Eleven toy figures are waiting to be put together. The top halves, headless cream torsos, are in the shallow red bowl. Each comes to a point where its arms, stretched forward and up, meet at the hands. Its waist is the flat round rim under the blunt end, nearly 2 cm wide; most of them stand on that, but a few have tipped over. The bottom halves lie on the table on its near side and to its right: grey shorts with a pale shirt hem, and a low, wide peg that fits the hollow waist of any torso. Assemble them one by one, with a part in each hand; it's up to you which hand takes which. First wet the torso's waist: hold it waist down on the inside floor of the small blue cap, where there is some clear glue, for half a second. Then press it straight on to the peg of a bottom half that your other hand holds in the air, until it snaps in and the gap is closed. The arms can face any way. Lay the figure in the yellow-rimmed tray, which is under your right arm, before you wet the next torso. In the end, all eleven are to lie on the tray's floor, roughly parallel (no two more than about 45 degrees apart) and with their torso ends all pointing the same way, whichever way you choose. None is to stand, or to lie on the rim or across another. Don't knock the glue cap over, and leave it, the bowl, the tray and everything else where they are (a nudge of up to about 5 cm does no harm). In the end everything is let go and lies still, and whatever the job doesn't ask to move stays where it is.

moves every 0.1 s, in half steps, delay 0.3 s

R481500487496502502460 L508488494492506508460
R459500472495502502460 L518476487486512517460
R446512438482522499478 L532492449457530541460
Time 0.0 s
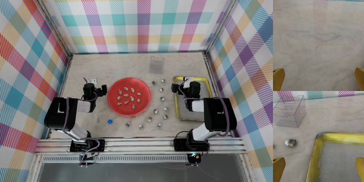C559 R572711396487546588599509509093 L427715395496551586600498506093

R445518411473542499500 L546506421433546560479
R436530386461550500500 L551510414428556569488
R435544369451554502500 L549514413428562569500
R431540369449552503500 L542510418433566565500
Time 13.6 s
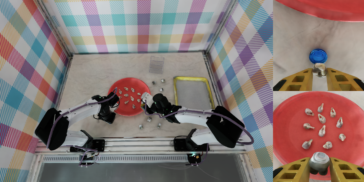C559 R506709358437558552557489581023 L453723334500600499591499458017

R502504499
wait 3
L501506502502500499490
L502514505505500496490
L505516511507500495490
L509516516510502493490
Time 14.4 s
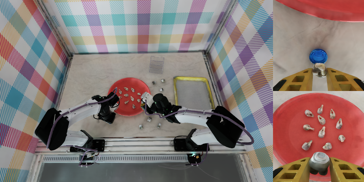C559 R505708358437557552557489581023 L453723334500600499591499458017

L509510516508502494490
L505508511507500495490
L504504509
L502502505
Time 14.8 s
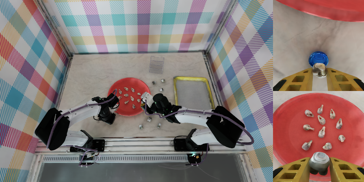C559 R505708358437557552557489581023 L453726334502600501591499458017

L502498505
L502498504
L502498504
L502498504
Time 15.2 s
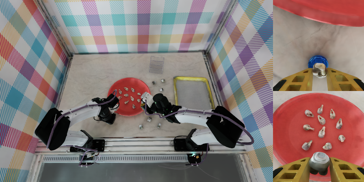C559 R505708358437557552557489581023 L453727335503600502591499458017

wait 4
L501500502
L502500504
L498504501499500503490
L497508499
L497510497495502504490
L496512495493502505490
L494516492492502508490
L491520491491502509490
L491520489491502509490
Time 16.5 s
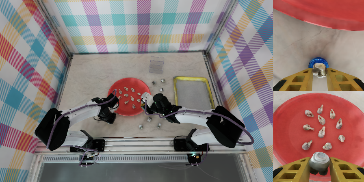C559 R506708358437557552557489581023 L453727335503600503591498458017

L493520488491502509490
L493516490492502508490
L494514492492502506490
L494512492493502505490
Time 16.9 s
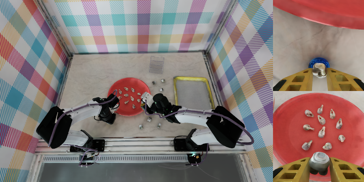C559 R506708358437557552557489581023 L453728335501600501591499458017

L495510493493502505490
L495510493495502504490
L495510493495502504490
L496508495
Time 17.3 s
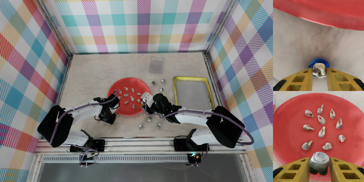C559 R506708358437557552557489581023 L453729335501600500591499458017

L496506495
L496506495
L496506495
L496506495
L496506495
L496506495
L496506495
L496506495
L503492503504500498490
L509480509510500493490
L509456509510500493490
L507434510510500493490
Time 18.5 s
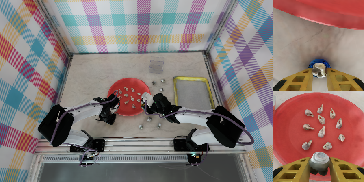C559 R506708358437557552557489581023 L452729335500600499591499458017

L524410509493504494490
L541396508475510493490
L584398513454522479490
L615412504435532463490
L629418509432534456490
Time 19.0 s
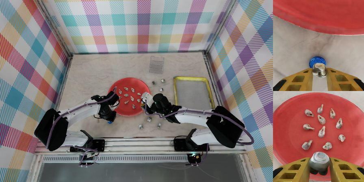C559 R506708358437557552557489581023 L456720339505600504590498457017

L632412516437530451490
L632406536452524451490
L631406549462520453490
L615426537474518461490
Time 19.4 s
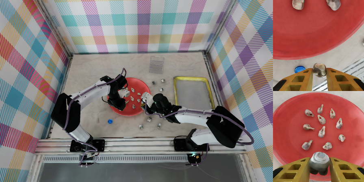C559 R506708358437557552557489581023 L474708349518597482582475449017

L602444523480516470490
L565478484481512482490
L544500465482508488490
L524506455482506495490
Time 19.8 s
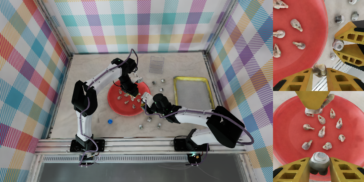C559 R506708358437557552557489581023 L495697364536589472569454444017

L518504461482504495490
L515496474487502495490
L514494476489500494490
L514496476489500494490
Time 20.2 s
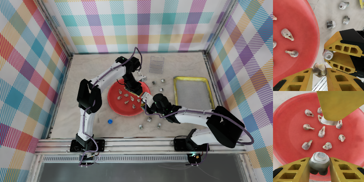C559 R506708358437557552557489581023 L500697363538587468566450443017

L514496476489500494490
L513494481491500495490
L511494486492500497490
L505496491
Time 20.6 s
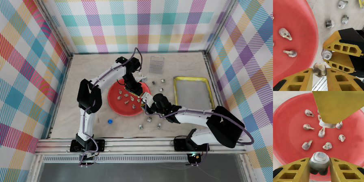C559 R506708358437557552557489581023 L500697362539586466565449444017

L500498496
hold
hold
hold
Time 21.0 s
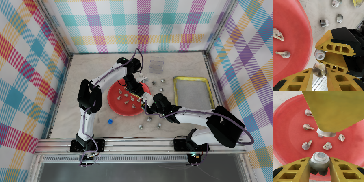C559 R506708358437557552557489581023 L502696361541584464563445445017

hold
hold
hold
L500498504
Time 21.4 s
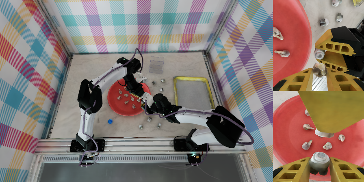C559 R506708358437557552557489581023 L502696360540584463564445446017

L500498504
hold
hold
hold
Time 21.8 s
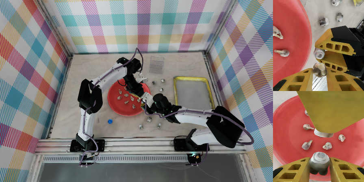C559 R506708358437557552557489581023 L502696360540584462564445446017

R496494502
R493488505501500502490 L501500502
R489478509503500503490
R482466514505500507490
R478456519509500509490
R473444523509500511490
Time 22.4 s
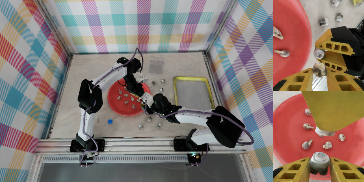C559 R506709358437558552557489581023 L502696360540584463564445446017

R472442526512500512490
R471440524512500512490
R465422531517500519490 L501504497
R457398537523500527490 L502510495498502501490
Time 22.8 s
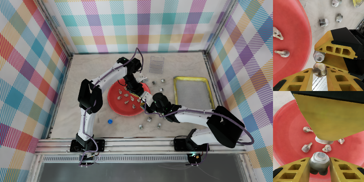C559 R504706359436556553558489581023 L502696360540584463564445446017

R459398536526500530490 L501512493
R461394535527500532490 L503514492496502502490
R462398532527500532490 L503514492
R462398532526500530490 L505512491
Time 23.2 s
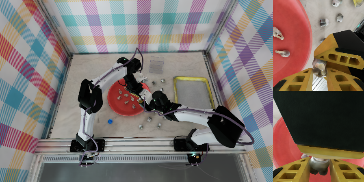C559 R502702361435553554558488581023 L502696360540584463564446446017

R481444517514500516490 L502506495497502499490
R498492501501500502490 L502498499499500498490
R500494500
R499494498
R500494500
R500494500
R500494500
R500494500
R500494500
R500494500
R500494500
R500494500
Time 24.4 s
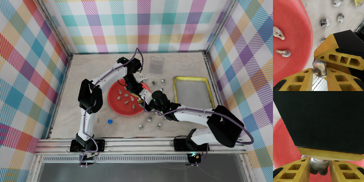C559 R502703361435553554558488581023 L502697361540584463564446446017

R500494500
R500494500
R500494500
R500494500
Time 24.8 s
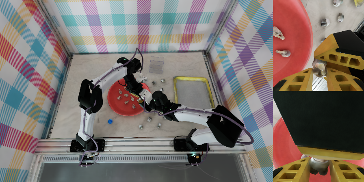C559 R502703361435553554558488581023 L502696361540584463564446446017

R498494501
R498494501
R498494501
R498494501
R498494501
R498496501
R498496501
R498496501
R498496501
R498496501
R498496501
R498496501
R498496501
R498496501 L500500500502500499521
R498496501 L500500500502500499521
R498496501 L500500500502500499517
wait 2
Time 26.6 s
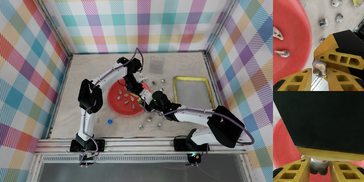C559 R502702361434552555558488581023 L502696360540583462564445446028

hold
hold
L500498504
R512520497497500499490 L490476513503498501500
R526540490 L480458520503498503500
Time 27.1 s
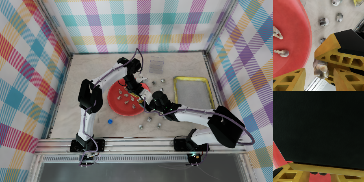C559 R502702361434552555558488581023 L502697360540583462564445447036

R573550503484502494490 L479488538508480523500
R612554512474502490490 L476532545510462542500
R657562503451502478490 L476578563517428563500
R680586471429496464490 L483602586529400570500
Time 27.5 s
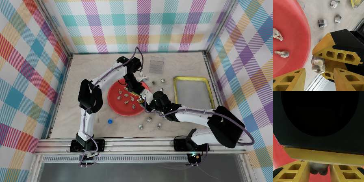C559 R505704361435553555559489580023 L503694362541584464563445445036

R678588467419498461490 L495610579533400564500
R665564477422502467490 L504608568533406555500
R650554488423506475490 L506604552528424542500
R644556489420510478490 L503602542524440535500
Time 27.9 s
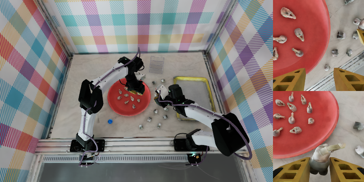C559 R532710369448568552569499572023 L500700368528594481588467465036

R651558490422514473490 L492590527517458528500
R661554492426518467490 L487578519512472523500
R669548495433520462490 L486556517507482516500
R673546496435520461490 L488540518508488514500
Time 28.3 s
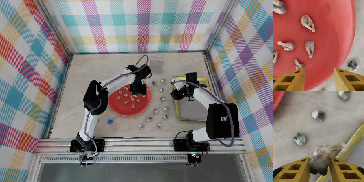C559 R560714377464587535580509559023 L502713371513599497599487492036

R666546505445520465490 L492530517507492512500
R660546515452520471490 L489528514506494513500
R626554503461514480490 L490528511503496512500
R595562493464508488490 L490528511503496512500
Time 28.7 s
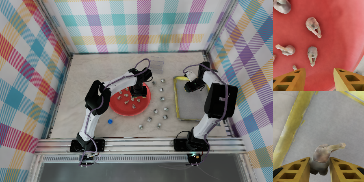C559 R588718388485597520591505542023 L502717372509600500600491500036

R546572466466502498490 L491526509502496510500
R514578459470496500490 L494514507503498507500
R495562454473494503490 L498504505
R492548458477494503490
